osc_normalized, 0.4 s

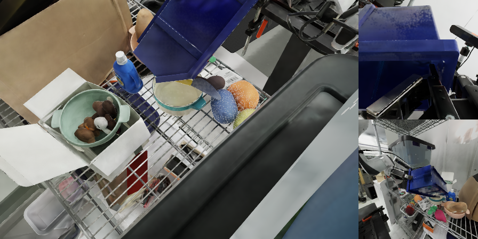R 487 -38 274, 1 -100 -7, -84 -5 54, 15. Camera 938 208 546, -28 -35 -89, -76 65 -1

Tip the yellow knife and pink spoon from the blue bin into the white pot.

[0.001, 0.003, 0.003, -0.009, -0.014, -0.005, 1.00]
